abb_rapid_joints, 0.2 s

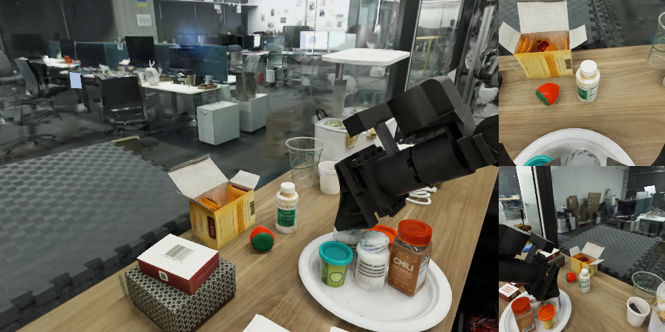R joints -8 107 77 -7 -2 -1, 502 -67 85, 80 -8 -60, -10 -100 0, 52. Camera 341 381 374, 59 -71 -39, -77 -63 -1
MoveAbsJ [-8.2,106.7,76.7,-7.0,-2.2,-1.4], vmax, fine, tool0;
g_MoveTo 52.4;

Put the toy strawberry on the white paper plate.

MoveAbsJ [-8.0,107.5,79.5,-9.2,-1.7,-0.9], vmax, fine, tool0;
g_MoveTo 52.2;
